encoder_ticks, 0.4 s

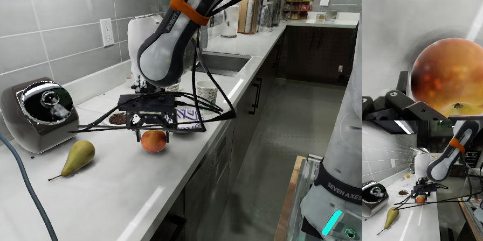R joints -2 9 8 -140 -3 149 70, 486 47 29, 0 -1 -100, 88 47 0, 84. Camera 99 516 427, 46 -75 -48, -85 -52 -1
2021,2153,2135,457,2016,3742,2842,84

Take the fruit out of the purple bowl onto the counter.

2017,2109,2138,459,2029,3696,2830,88
